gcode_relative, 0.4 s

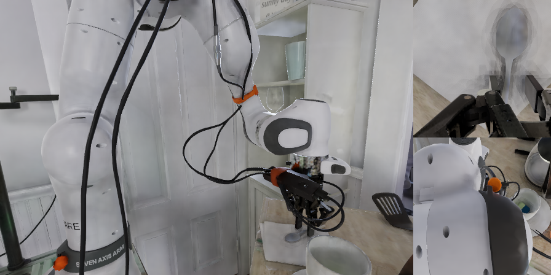R 473 -162 18, -1 -1 -100, 6 100 -1, 32. Camera -7 -447 390, 52 83 -21, 84 -54 -4

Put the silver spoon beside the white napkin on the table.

G91 G1 X0.1 Y-0.3 Z-0.2 A-0.1 B-0.1 C0.1 S0.0
